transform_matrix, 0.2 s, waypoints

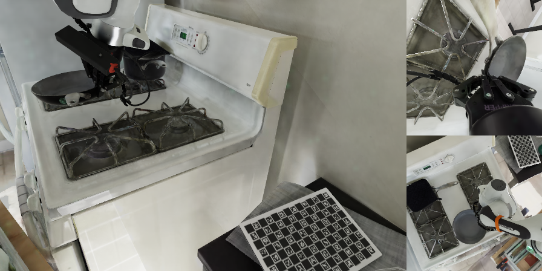R 408 186 117, -11 40 -91, -26 87 42, 7. Camera 70 -466 410, 66 53 -53, 65 -76 4
matrix: -0.960 -0.258 -0.108 0.408 -0.280 0.871 0.404 0.186 -0.010 0.418 -0.909 0.117; gripper: 0.007

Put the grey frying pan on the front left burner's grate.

matrix: -0.997 -0.075 -0.033 0.421 -0.082 0.895 0.439 0.243 -0.003 0.441 -0.898 0.124; gripper: 0.000
